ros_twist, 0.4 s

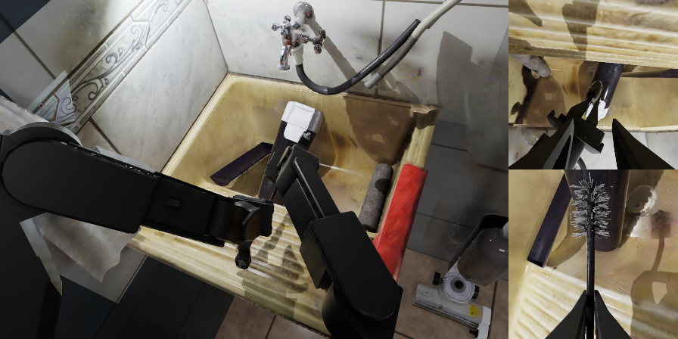R 618 95 228, 17 49 -86, 2 -87 -49, 7. L 497 73 298, 64 9 -77, -15 99 -1, 39. Camera 211 -217 986, 44 41 -80, 43 -88 -21

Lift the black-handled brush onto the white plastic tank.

right_twist: {linear: {x: 0.018, y: -0.141, z: -0.007}, angular: {x: 0.00, y: 0.00, z: 0.00}}
right_gripper: {position: 0.000}
left_twist: {linear: {x: 0.000, y: 0.000, z: 0.000}, angular: {x: 0.00, y: 0.00, z: 0.00}}
left_gripper: {position: 0.040}
